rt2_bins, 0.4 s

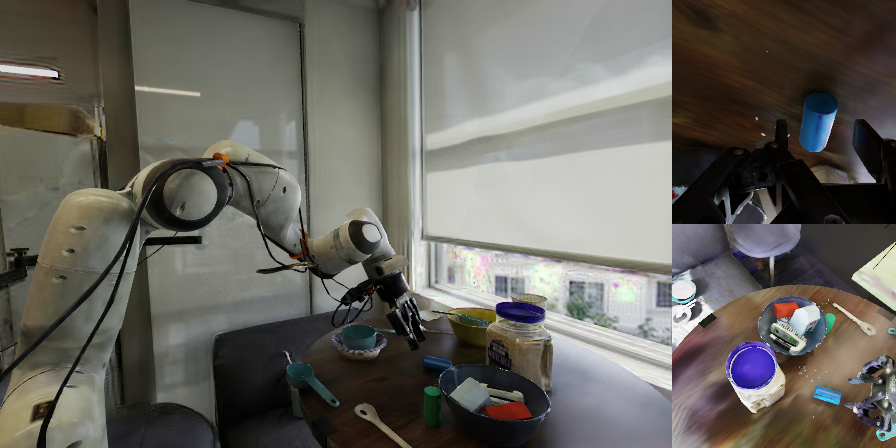R 661 49 64, 23 -40 -89, 83 55 -3, 51. Camera 156 -548 397, 44 90 -6, 90 -44 -2

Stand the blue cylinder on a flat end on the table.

0 131 122 123 125 126 126 106
